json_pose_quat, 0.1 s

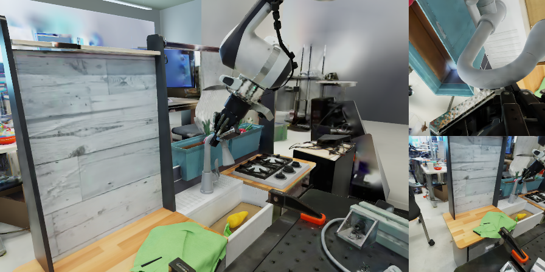R 647 -263 197, 41 30 -86, -89 32 -32, 0. Camera 147 306 409, 67 -70 -24, -72 -69 0
{"arm": {"position": [0.647, -0.263, 0.197], "rotation": [0.264, -0.581, 0.770, -0.007], "gripper": 0.000}}

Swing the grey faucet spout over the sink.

{"arm": {"position": [0.638, -0.270, 0.203], "rotation": [0.264, -0.571, 0.777, -0.010]}}
